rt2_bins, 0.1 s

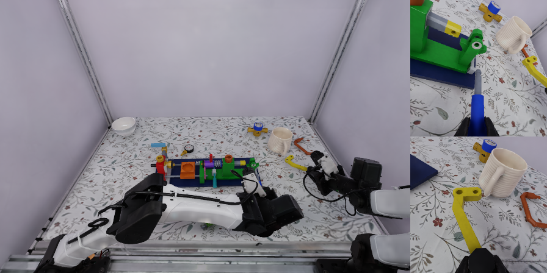R 308 -376 82, 83 33 -45, 48 -83 29, 19. L 221 -167 91, 87 -23 -43, 2 -87 49, 12. Camera -173 6 660, 77 2 -64, 1 -100 -2

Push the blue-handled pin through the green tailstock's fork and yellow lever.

0 129 132 133 121 119 136 255 128 128 128 128 128 128 255
